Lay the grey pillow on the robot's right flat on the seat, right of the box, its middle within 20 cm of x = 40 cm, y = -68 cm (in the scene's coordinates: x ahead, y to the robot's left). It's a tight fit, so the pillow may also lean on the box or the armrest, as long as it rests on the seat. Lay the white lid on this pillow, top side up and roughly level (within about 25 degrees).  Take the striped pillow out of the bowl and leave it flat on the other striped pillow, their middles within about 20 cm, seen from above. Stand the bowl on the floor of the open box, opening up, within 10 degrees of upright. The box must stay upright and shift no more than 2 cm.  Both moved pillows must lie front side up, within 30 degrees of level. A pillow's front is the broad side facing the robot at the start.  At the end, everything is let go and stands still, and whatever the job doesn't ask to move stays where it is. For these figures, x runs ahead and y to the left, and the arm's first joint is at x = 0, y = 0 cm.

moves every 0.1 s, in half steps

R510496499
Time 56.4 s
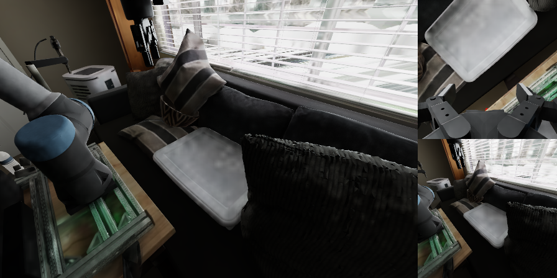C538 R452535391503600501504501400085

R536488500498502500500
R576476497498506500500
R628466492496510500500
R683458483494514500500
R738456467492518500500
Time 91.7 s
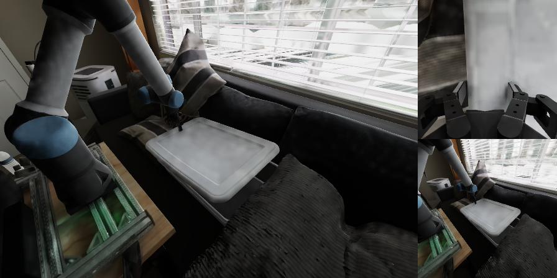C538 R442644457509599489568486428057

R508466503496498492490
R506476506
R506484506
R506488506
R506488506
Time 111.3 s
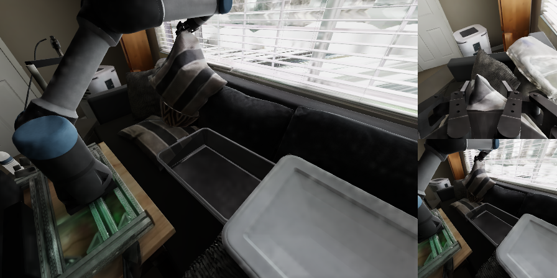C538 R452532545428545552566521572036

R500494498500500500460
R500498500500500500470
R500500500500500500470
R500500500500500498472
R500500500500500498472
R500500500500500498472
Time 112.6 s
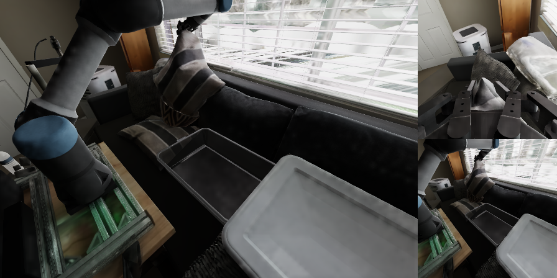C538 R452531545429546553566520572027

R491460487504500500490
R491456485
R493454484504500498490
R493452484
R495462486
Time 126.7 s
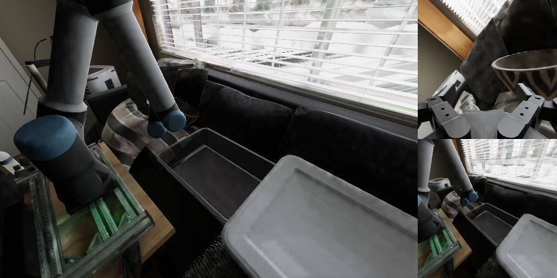C538 R421607463476511596570571509085

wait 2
R498500502
R493496508502494502500
R487488517504486506500
R478478527508476507500
R466470538511466511500
R455462545513454513500
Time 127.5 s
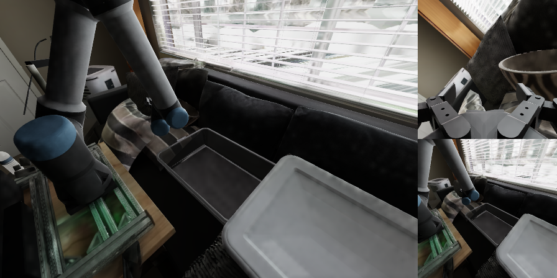C538 R419604466468507594567572518085

R443460550511444513500
R431458550509432513500
R423462549505422512500
R417468543498414508500
R412478538490406503500
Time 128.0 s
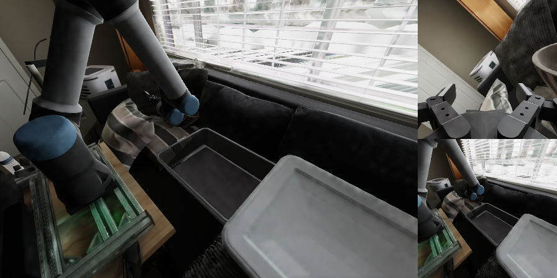C538 R409597474437500577552574543085

R414492529482402495500
R421508525471400486500
R431522520462402472500
R447536521455406461500
R466546526453414447500
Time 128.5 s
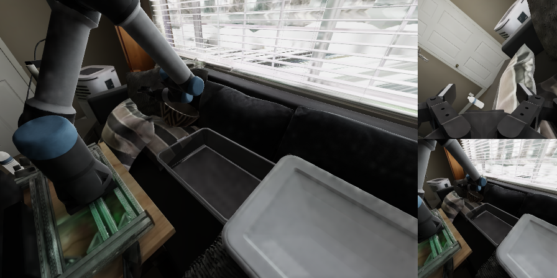C538 R397597478408515535533578554085

R486554537450424435500
R507556550449434425500
R526554565453446415500
R543548581456460409500
R554538597464472404500
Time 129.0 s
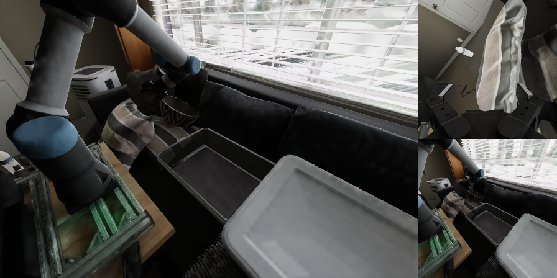C538 R398604485416554495545575548085

R561524610470484402500
R564510622478494403500
R564494628486504407500
R560482629495510414500
R554472623501514422500
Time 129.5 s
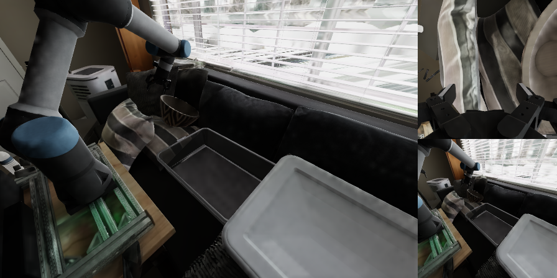C538 R406604501448584485573553543085

R545466613504516432500
R536466598507516443500
R529470580507514455500
R520478559506512468500
R512490537503508480500
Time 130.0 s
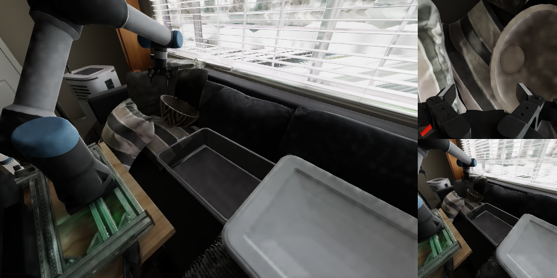C538 R412598517477597491589525538085

R507498520501506490500
R505504510
R504508504
R502510502
R502510500
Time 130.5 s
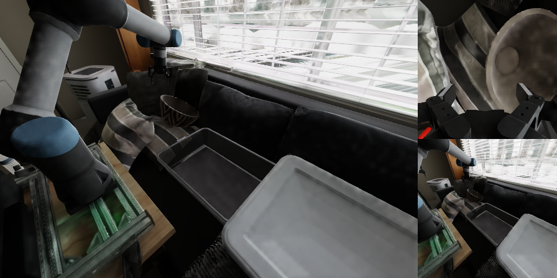C538 R413597519480598492591522536085

R502508498
R500504498
hold
hold
hold
hold
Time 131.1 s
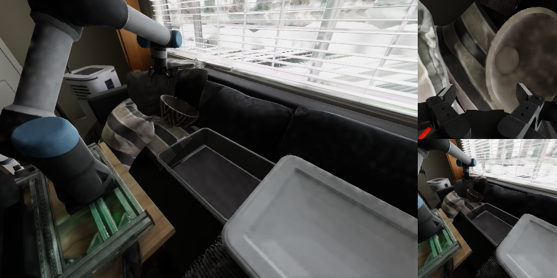C538 R413598519480598492591522536085

R498510498500500500475
R496522496500500500475
R494534496500500500475
R492542497
R490548495500500500487
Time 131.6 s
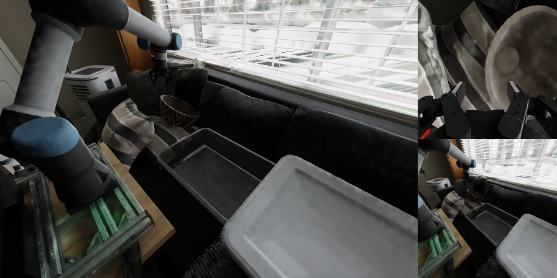C538 R413601519480598492591522536060

R490550495
R490550495
R490546495
R490546495
R490546495
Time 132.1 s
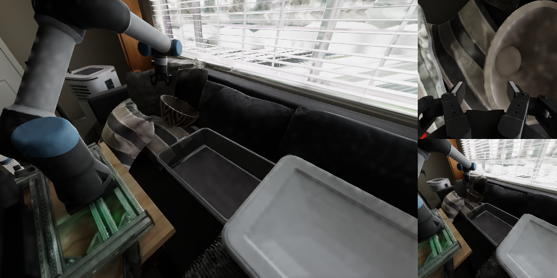C538 R412608518480598492591522536060

R488548495
R488550495
R488550497
R488550497
R488550495
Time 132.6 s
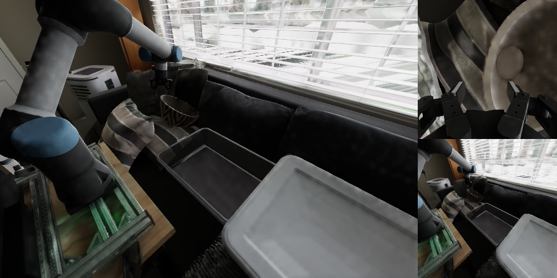C538 R410615517480598492591522536060

R488544495
R488546495
R488546495
R488548497
R488550497
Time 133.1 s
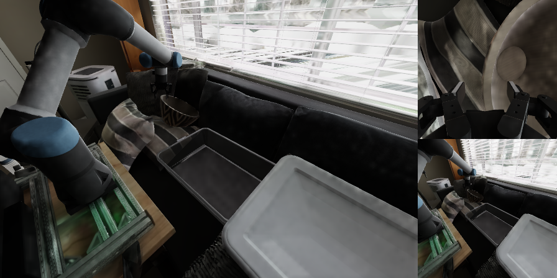C538 R409622517480598492591522536060

R486550497
R486550495
R486550495
R488544495
R490534497
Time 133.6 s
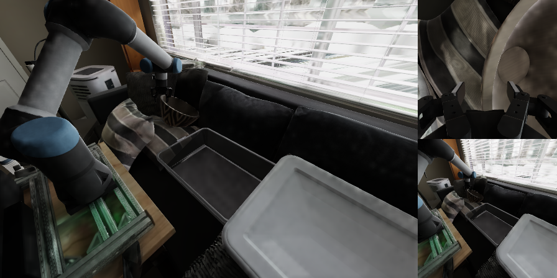C538 R408629516480598492591522536060

R492522497
R494514498498500500460
R496508498498500500460
R496504498498500500460
hold
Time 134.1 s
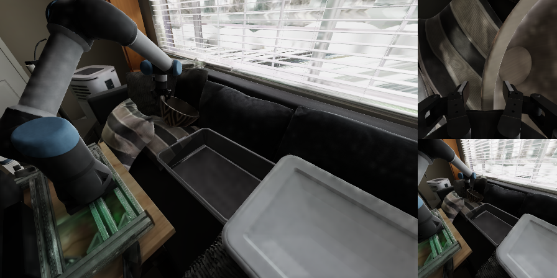C538 R407631516480598491591522536040

R498500500500500500460
R498500502500500500467
R500500502500500500480
R500500502500500500480
R500500502500500500485
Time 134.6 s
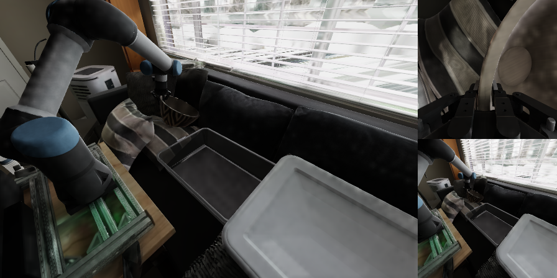C538 R407631516480598491591522536015

R500500500500500500485
R500500500500500500485
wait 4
R498488498
R498476498
R496464496
R496452496
R496444496
R496440496502500500487
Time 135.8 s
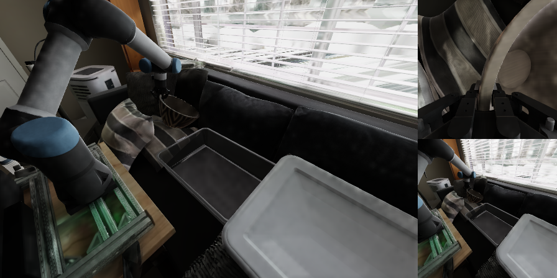C538 R406628515480597490591523536013

R496438498502500500487
R496438498502500500487
R494438496
R492438495
R490438493
